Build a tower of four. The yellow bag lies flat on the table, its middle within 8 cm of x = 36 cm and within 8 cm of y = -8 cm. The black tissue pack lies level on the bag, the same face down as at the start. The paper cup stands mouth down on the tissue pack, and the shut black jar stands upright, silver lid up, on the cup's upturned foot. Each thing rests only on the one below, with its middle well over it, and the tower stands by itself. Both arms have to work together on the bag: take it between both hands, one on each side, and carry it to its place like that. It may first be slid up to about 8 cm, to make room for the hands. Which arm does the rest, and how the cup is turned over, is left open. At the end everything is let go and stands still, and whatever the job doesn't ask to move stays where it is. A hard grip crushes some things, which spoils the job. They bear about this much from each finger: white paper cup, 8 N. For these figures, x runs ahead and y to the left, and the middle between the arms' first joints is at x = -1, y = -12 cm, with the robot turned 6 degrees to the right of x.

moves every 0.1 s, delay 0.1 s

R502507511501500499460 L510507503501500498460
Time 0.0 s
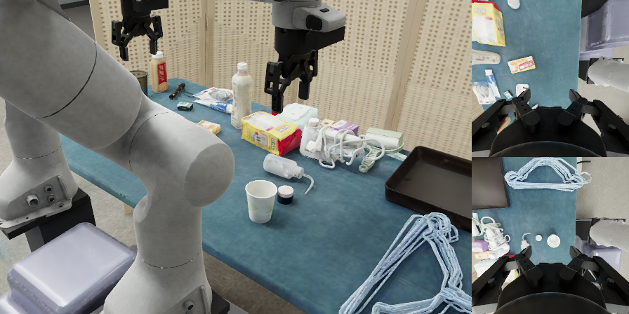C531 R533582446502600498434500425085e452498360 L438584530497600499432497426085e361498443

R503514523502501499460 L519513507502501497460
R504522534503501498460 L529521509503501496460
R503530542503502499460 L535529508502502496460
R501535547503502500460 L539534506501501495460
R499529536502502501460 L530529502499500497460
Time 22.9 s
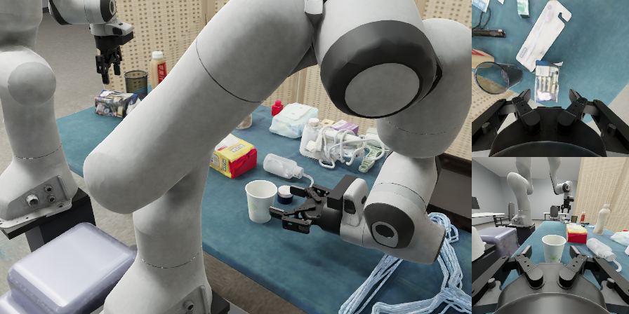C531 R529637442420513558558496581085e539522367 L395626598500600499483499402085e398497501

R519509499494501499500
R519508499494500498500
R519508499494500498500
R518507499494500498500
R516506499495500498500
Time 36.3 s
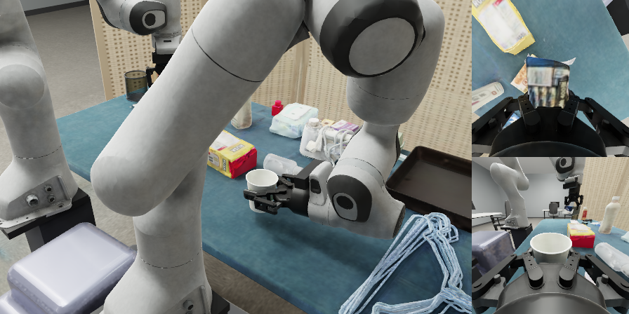C531 R515637455421518558559500581065e536516378 L454623552498600501401499484065e390491482

L524499470499520498490
L527499469498520498490
L529500468498521498490
L526501471498519498490
L530502470498520498490
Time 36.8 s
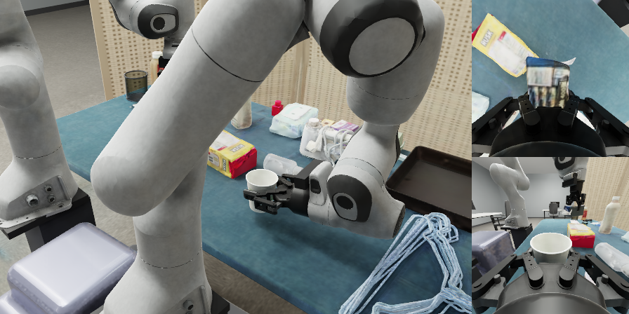C531 R515637455421518558559500581065e536516378 L465623542498600502400498509065e392491481

L533503469498521498490
L530503474498518498490
L533505473497519499490
L537506472497520499490
L535506476497518499490
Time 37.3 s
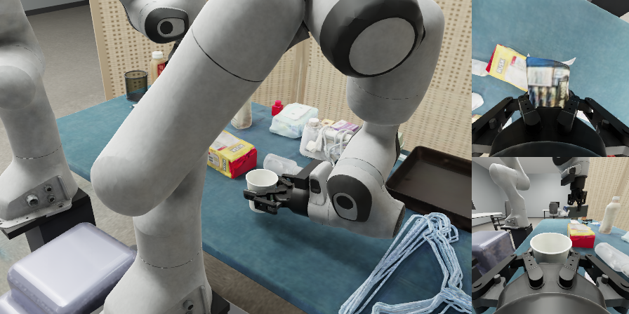C531 R515637455421518558559500581065e536516378 L474623531499600503406498533065e395491479

L537506474497519499490
L538507474497519499490
L536506476496518499490
L533509478496516499490
L528511482497514499490
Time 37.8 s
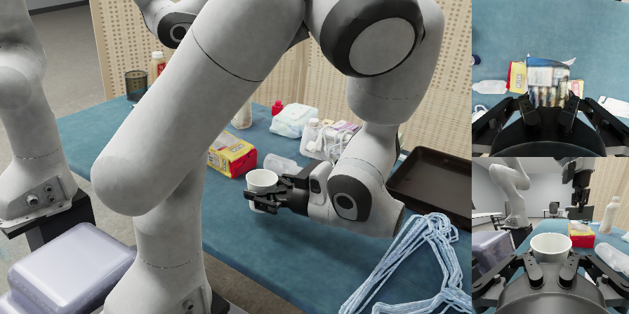C531 R515637455421518558559500581065e536516378 L486624521499600503416498554065e400492479

L524512485497511500490
L521511487497509499490
L517512491496507499490
L513512494496504499490
L510513496496503499490
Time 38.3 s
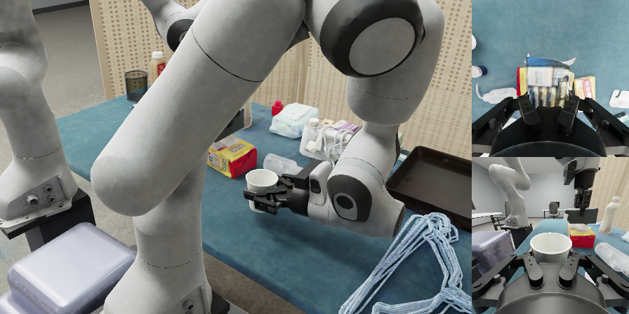C531 R515637455421518558559500581065e536516378 L492627516499600503423497564065e406493479

L508513497497502499490
L508513497497502499490
L508513496497502499490
L508510496497501499490
L508507497497501498490
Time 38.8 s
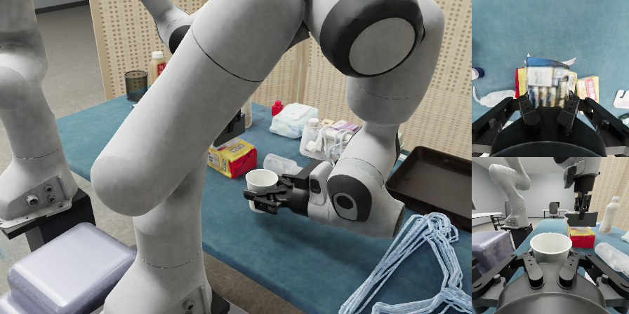C531 R515637455421518558559500581065e536516378 L492630516498600503425497566065e409494479

L508504497497501498490
L507503497496501498490
L507503497496501499490
L507503497496501499490
L506503498
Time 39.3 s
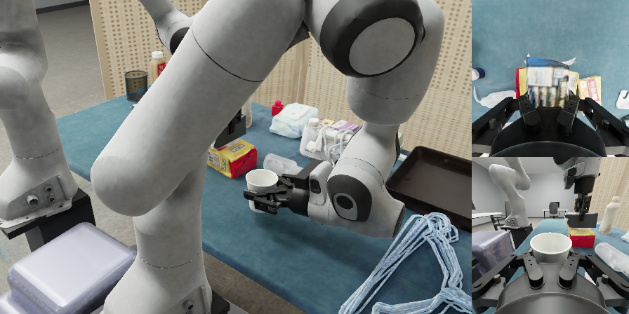C531 R515637455421518558559500581065e536516378 L493631515499600502425498566065e410495479

L504502499
L501502500
hold
hold
L498500501
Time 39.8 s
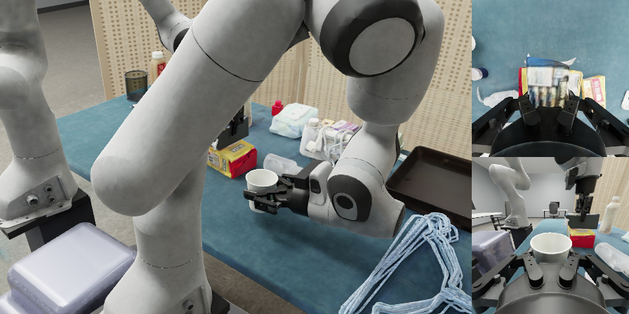C531 R515637455421518558559500581065e536516378 L495632515500600500425500567065e412495480

L498499501
hold
hold
hold
hold
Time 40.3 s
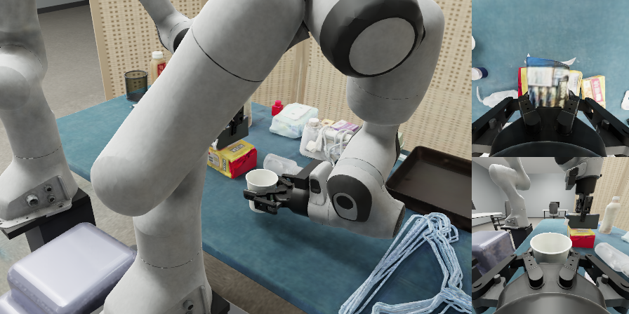C531 R515637455421518558559500581065e536516379 L495632515500600500425500566065e412495480

hold
R499495508503501500500 L499499499500500500521
R498490515505501500500 L499499499500500500521
R496482528509502500500 L499499499500500500521
R496476539513504500500 L499499499500500500514
R496472544515505500500
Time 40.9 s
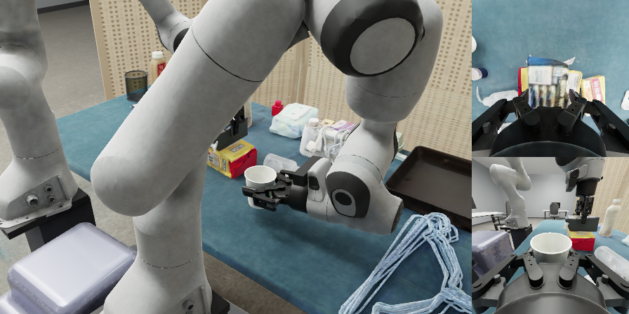C531 R514635458420516558558497581065e536516379 L495632515500600500425500566084e412495480

R495471545516506501500 L499493500
R496470545516506501500 L499486500
R496471544517506502500 L500480500
R496467551519507502500 L499466500
R496463558522507503500 L499454501
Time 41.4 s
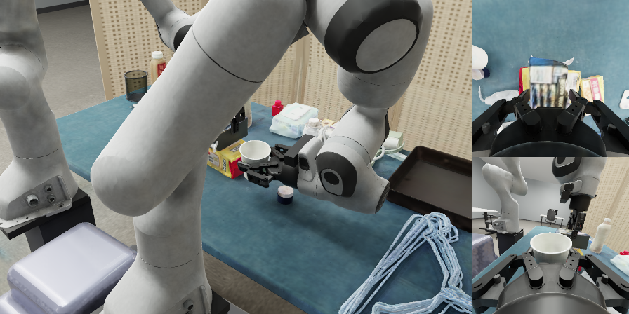C531 R511626473422508562560483578065e536516381 L495629515499600499425500566085e409494479

R496459564523508503500 L491450508
R497458567524508503500 L484449515
R498463561522507502500 L474460525
R500468554519507502500 L466470532503501500500
R503474547516507502500e521528500 L463480535504501501500
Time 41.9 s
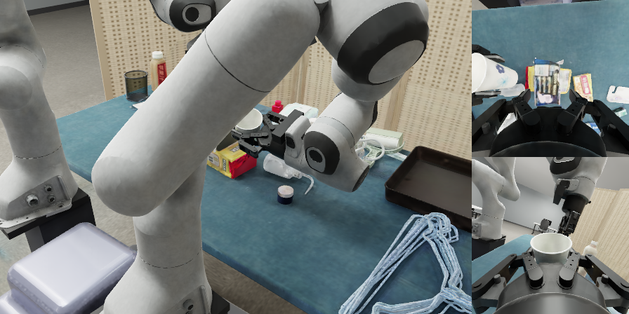C531 R507612493425492565563465569065e539519384 L492612518501600497425503566085e398491477

R505483533523509492500e520528492 L460486535504501501500
R507489521531510482500 L459488533503501501500
R509493512537512475500 L459488532503501501500
R510493507540513471500 L458487532503501501500
R510493505541512469500 L458486532503501501500
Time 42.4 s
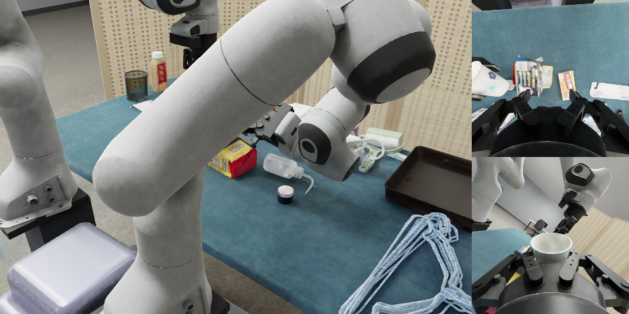C531 R506609502426487566555433549065e544525384 L481606531500600497424502565085e389490477

R508492503541511469500e515529471 L458486531503501500500
R506493502546511462500e516534466 L460486530503501500500
R505493502552513457500 L462487528503501501500
R505492501557514453500 L472492518503501501500
R503492500559514452500 L481497509503502501500
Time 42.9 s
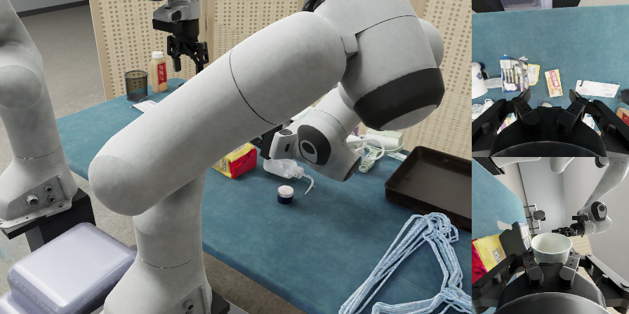C531 R508609503427488567512401495065e547531378 L468600543501600497424503565085e382490476

R502492499560514451500 L489501503503502501500
R501491499560514450500e513554457 L492504500503502502500
R501491500560514450500e511558456 L492504500503501502500
R502489500560514451500 L492504500503501502500
R492489511547511465500 L494503500
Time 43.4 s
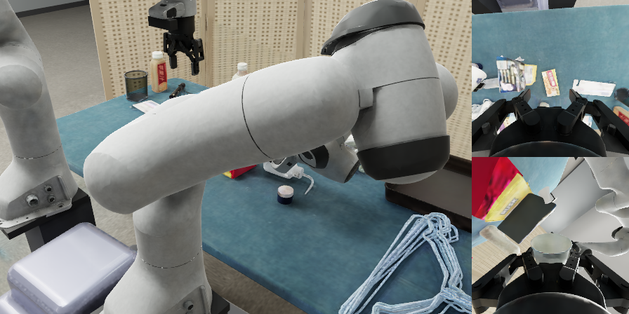C531 R508610503426488567449445434065e551543369 L466599544500600498425502566085e380490475

R481490521533509478500 L497501499
R472492528521506488500
R467494531515504491500
R468496530512502493500 L502499500
R473497527510502495500
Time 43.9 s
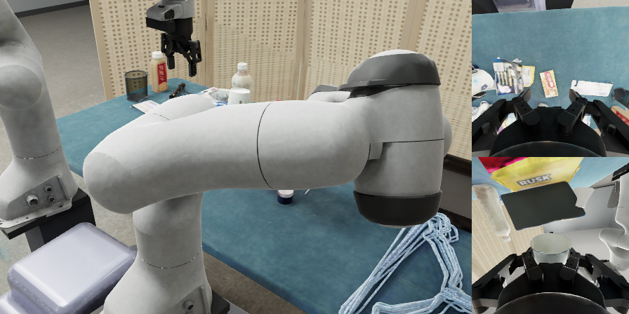C531 R500610510428486568433488426065e555557367 L464599544499600500425500566085e379490475

R480497523509503496500
R488496520508504498500
R497495516506504500500
R500497514505504501500
R502499513504504501500
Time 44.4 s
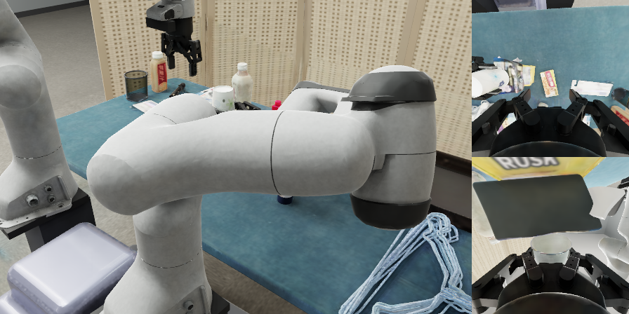C531 R491611516427486566433497426065e557564374 L464599544500600500425500566085e379490475

R501500512504503501500e502509509
R500502512503503501500e502507511
R499503512503503502500
R499505511502503502500
R500504510502503503500
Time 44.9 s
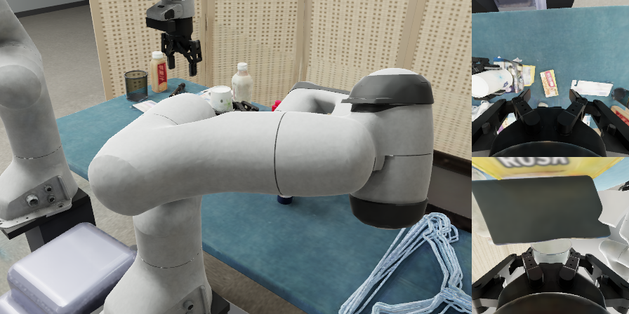C531 R490612518427486566433500426065e557566376 L464599544500600500425500566085e379490475

R502502509502503503500
R504499508502504503500e501504506
R505498508502504503500e501503504
R505498507502503503500
R505498506502503503500
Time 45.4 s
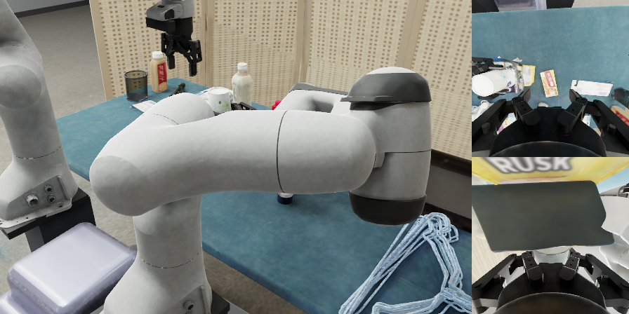C531 R489613519427485567433500426065e558566378 L464599544500600500425500566085e379490475

R504498504502502503500
R503497503502501502500
R501497501
R501498501
hold
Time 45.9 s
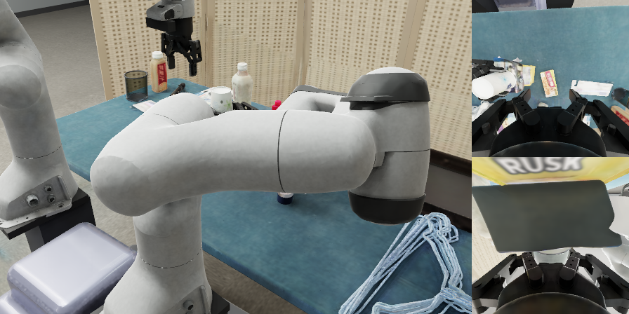C531 R490613520428483568431500427065e558566379 L464599544500600500425500566085e379490475

hold
hold
hold
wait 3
R500500499500500500520
R500500499500500500520
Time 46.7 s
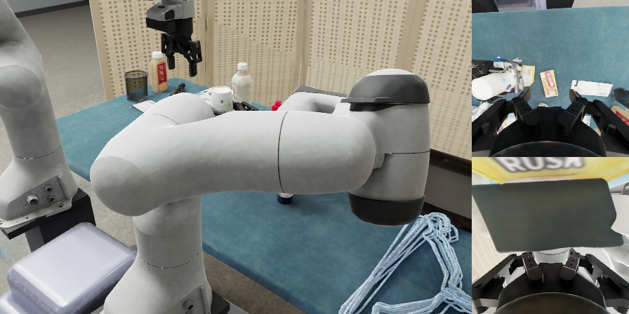C531 R490613521429482568431500428065e558567379 L464600544500600500425500566085e379490475

R500500499500500500519
R500500499500500500506
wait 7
R507498493496500497500
R514497486493500493500
R524495476488500488500
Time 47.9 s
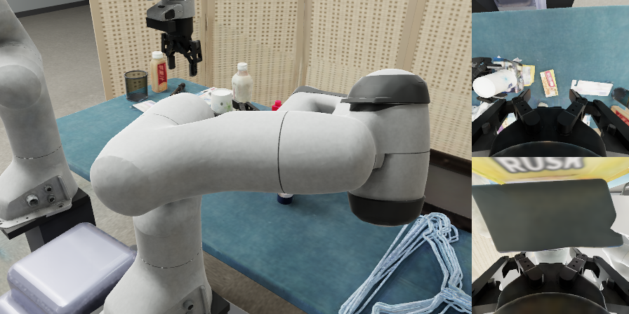C531 R491613521429483568431500428084e557565378 L465599544500600500425500566085e379490475

R531493466483499483500
R524495464482498483500
R521500459479497480477
R517508456476496478477
R515516457474496476479
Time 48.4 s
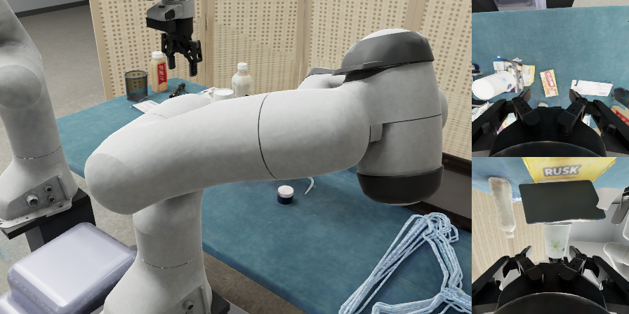C531 R503608514430498571429501430075e553549371 L465600544500600500425500566085e379490475

R515522457473496475494
R514527459472497474500
R514530459471498474500
R514531460471498474500
R515532459471498474500e439431522
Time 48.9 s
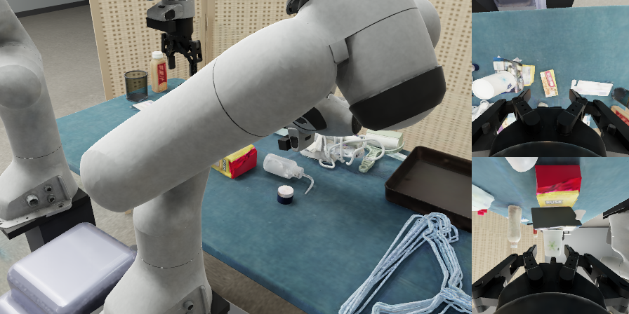C531 R511611504433530567430502429062e540523369 L465600544500600500425500566085e379490475

R517533459471499474500e437437525
R519532459472499474500
R520532459472500475500
R521532459472500475500
R522533458472501474500
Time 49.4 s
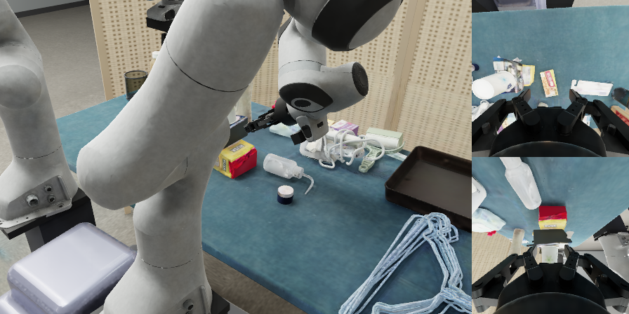C531 R518617495444561555431502428062e522505375 L465600544500600500425500566085e379490475

R523533458472501474500
R524534457471501474500
R525534457471501474500
R526534457472502474500
R526533459473502475500
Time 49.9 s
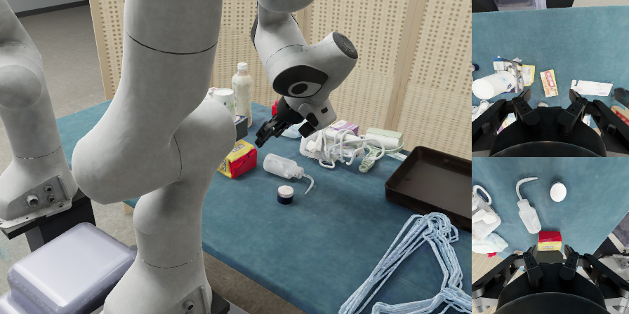C531 R525623485463586536432502427062e503494385 L465600544500600500425500566085e379490475

R519527467480502481500
R517524471482502484500
R517522474484502485500
R516520475485502485500
R513519479487502487500
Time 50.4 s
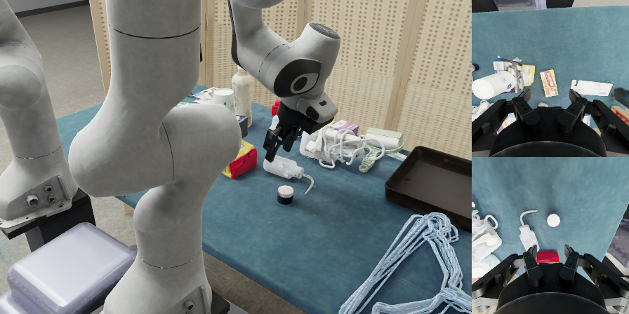C531 R532628476481597517432500427062e495492392 L465600544500600500425500566085e379490475

R510518481489502488500
R509517482490502489500
R509516483490502489500
R508516483491501490500
R508516484491501490500
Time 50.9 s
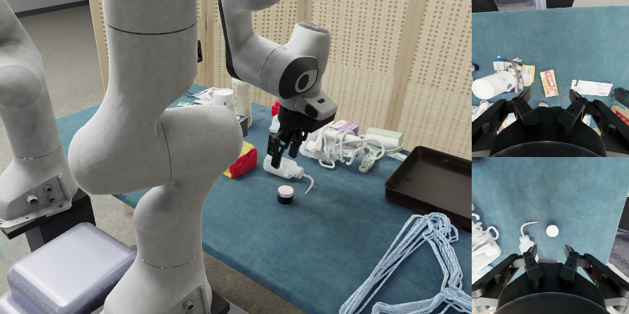C531 R535631472491599508432499427062e493492394 L465600544500600500425500566085e379490475

R508516485492501490500
R506515487493502491500
R504513489495502493500
R502512491496501494500
R502511492496501495500
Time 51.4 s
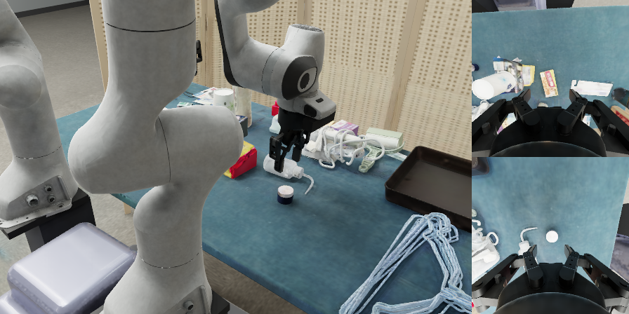C531 R537632470496600503432499427062e492492396 L465600544500600500425500566085e379490475

R502511492497501495500
R502511492497501495500
R501510493497501496500
R500508495498501497500
R501504498
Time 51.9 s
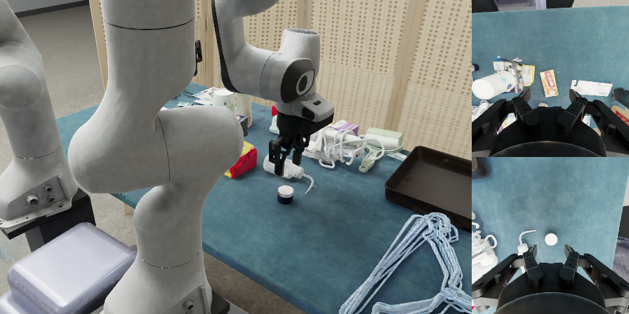C531 R537634468499600501431500427062e491492398 L465600544500600500425500566085e379490475

hold
R501498501
R500497501
R500497501
R499497502
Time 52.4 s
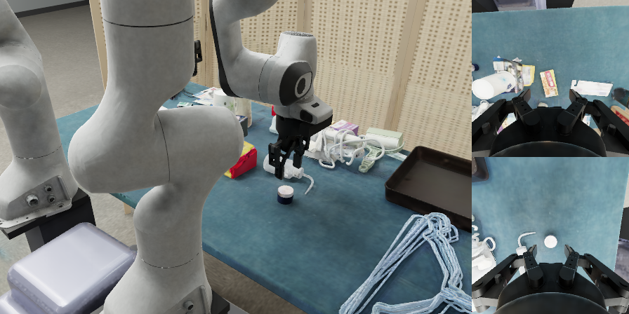C531 R537635468501600499431500428062e490492400 L465600544500600500425500566085e379490475

R499497502
R499497502
R499497502
R499497502
R499497502
R498507502
R498517501
R498531500
R500545498
R504551494495498496500
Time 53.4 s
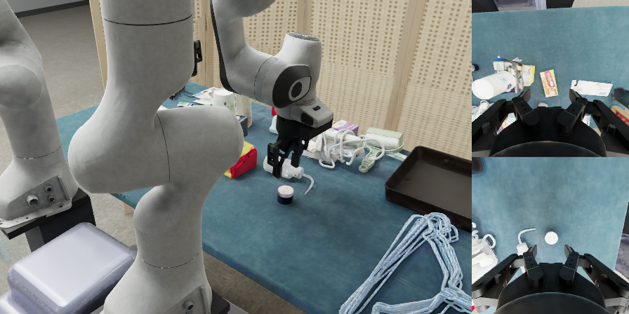C531 R536637470496600505430501429062e489493403 L465600544500600500425500566085e379490475

R508553490493498494500
R510544491493499495500
R511534494495499497500
R510522498497499498500
R509513499
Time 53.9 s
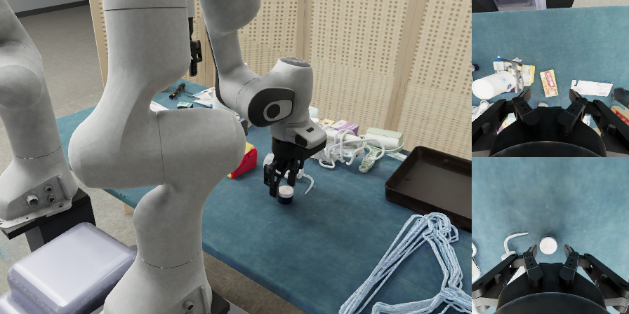C531 R535650468499600501431500428062e483498421 L465600544500600500425500566085e379490475

R507509500
R505508499
R504508499499500499460
R503509498499500499460
R504509498498500499460
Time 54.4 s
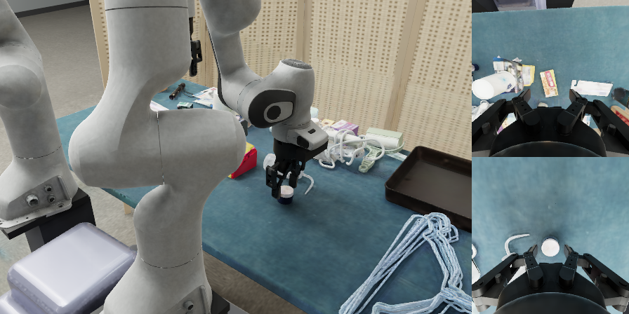C531 R536651469499600501431500428052e483499423 L465600544500600500425500566085e379490475

R504508498498500499460
R503507497498500499462
R502507497498500499462
R501507496498500499462
R501507496
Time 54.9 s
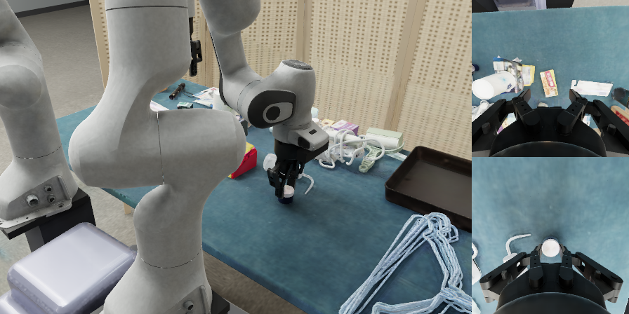C531 R537651469499600502431501428038e482499424 L465600544500600500425500566085e379490475

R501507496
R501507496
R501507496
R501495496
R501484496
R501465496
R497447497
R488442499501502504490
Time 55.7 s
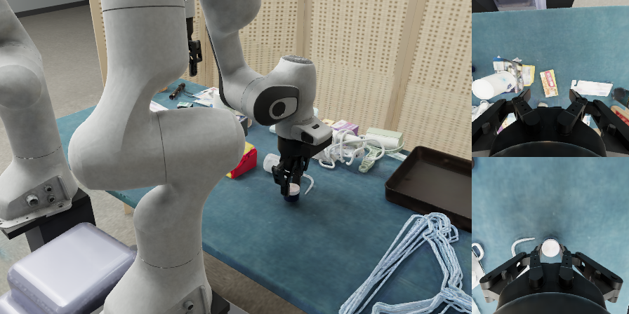C531 R541647468505600498432502426038e482498421 L465600544500600500425500566085e379490475

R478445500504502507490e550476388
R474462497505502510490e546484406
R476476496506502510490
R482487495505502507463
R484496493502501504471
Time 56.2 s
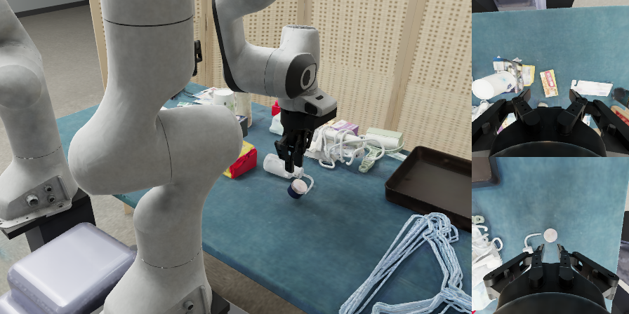C531 R541632470503600499432501427024e490492400 L465600544500600500425500566085e379490475

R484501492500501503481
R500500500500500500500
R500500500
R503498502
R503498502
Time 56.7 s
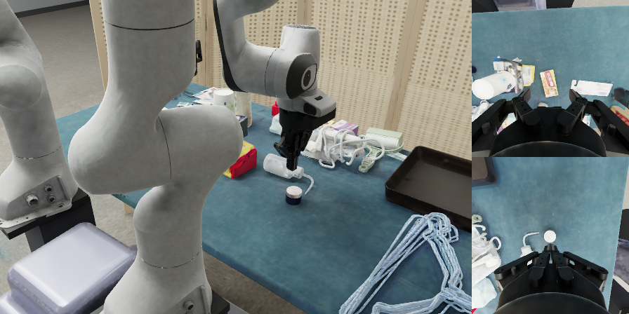C531 R540632469502600499431501427001e491492397 L465600544500600500425500566085e379490475

R504501501501497500540
R505503500501493500540
R506507499501488501540
R508511499501484501540
R510515498501482500536
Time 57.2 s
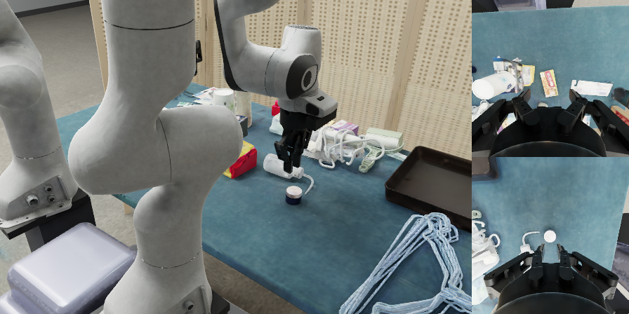C531 R540632469500600500437500422034e491492398 L465600544500600500425500566085e379490475

R512517497500482499524
R513522496499484497511
R513527497499487496500
R512531499499491496500
R512532498498495495500
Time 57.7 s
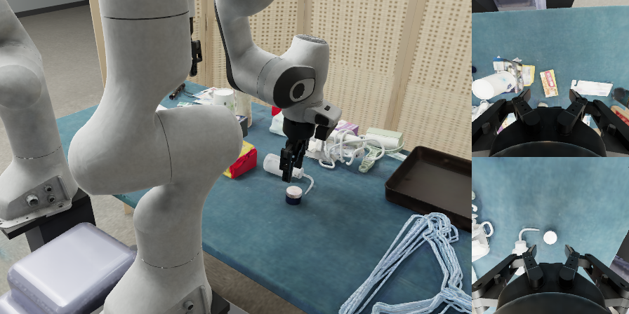C531 R540638469496600503453501412064e487493407 L465600544500600500425500566085e379490475

R513529498497497496500
R514520500498498496500
R514515503499499497500
R513512505
R512511505
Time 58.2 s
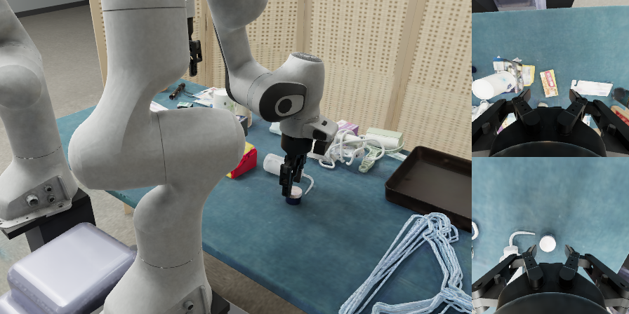C531 R540647467498600500456499410064e483498420 L465600544500600500425500566085e379490475

R511511505
R511509504
R511510504500499497500
R511510505500499497500
R511510505
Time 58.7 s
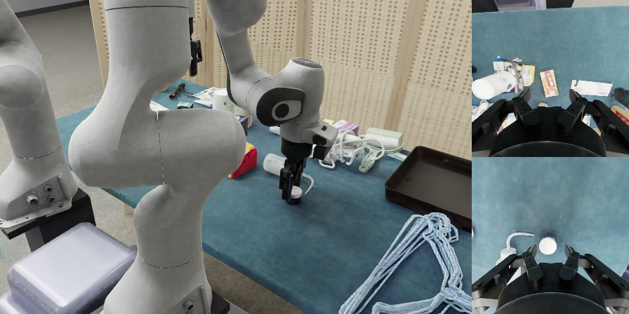C531 R540650467498600500456499410064e484499424 L465600544500600500425500566085e379490475

R511508504
R512505504
R512503504
R511502505
R511502505
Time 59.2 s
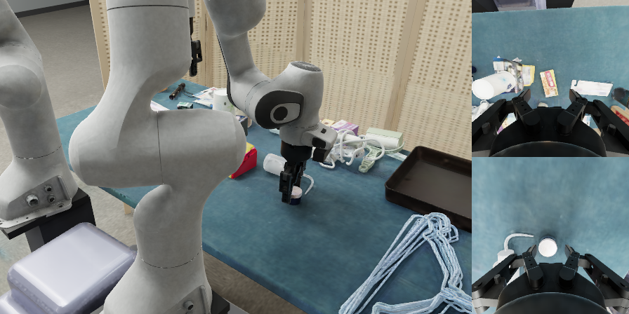C531 R541652467498600499456499410064e483501426 L465600544500600500425500566085e379490475

R509502504
R506502502
R503502501
hold
hold
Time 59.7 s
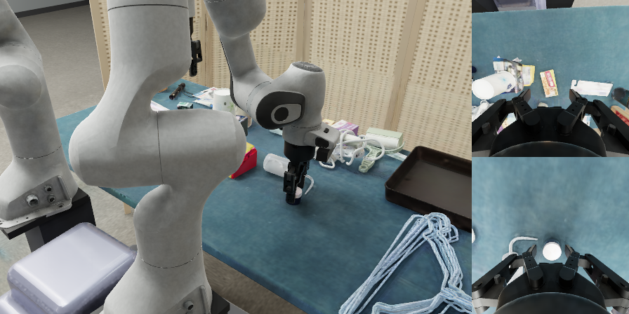C531 R543653468500600500457500410064e483502428 L465600544500600500425500566085e379490475

hold
R499498500
R499498500
R499498500
R499498500
R499498500
R499498500
R499498500
R499498500501500500460
R499498500501500500460
R499498500501500501460
